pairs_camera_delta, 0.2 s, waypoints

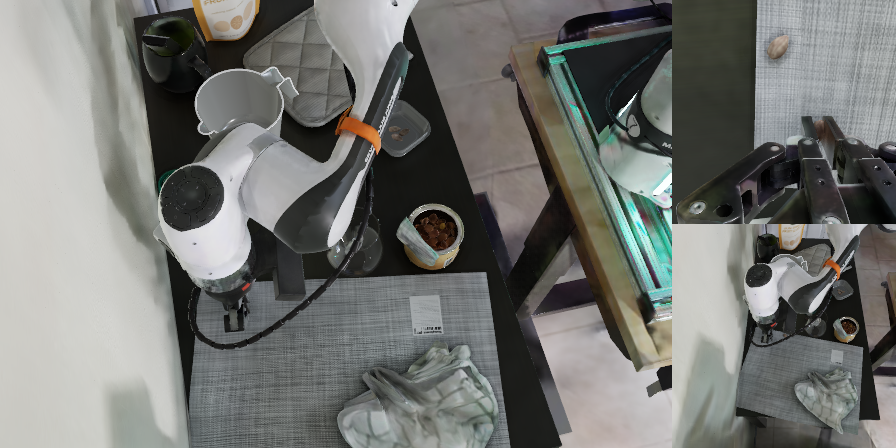R -139 117 1057, 2 43 90, 10 90 -43, 12. Camera 1039, 0 -43 -90

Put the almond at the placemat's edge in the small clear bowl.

position x=+2 y=-70 z=-16 rotation rx=-0.6 ry=-4.9 rz=-8.6 grip=-12
